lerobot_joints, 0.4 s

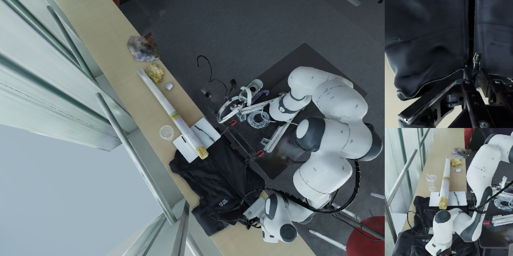R joints 33 52 5 -97 -8 150 -52, 514 407 54, 0 0 -100, -100 -8 0, 17. Camera 700 -8 1102, -16 -23 -96, -82 57 0
{"j1.pos": 32.9, "j2.pos": 52.3, "j3.pos": 5.2, "j4.pos": -96.5, "j5.pos": -8.2, "j6.pos": 150.3, "j7.pos": -51.8, "grip.pos": 19}

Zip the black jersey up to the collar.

{"j1.pos": 33.6, "j2.pos": 53.5, "j3.pos": 4.9, "j4.pos": -93.9, "j5.pos": -7.9, "j6.pos": 148.6, "j7.pos": -50.6, "grip.pos": 0}
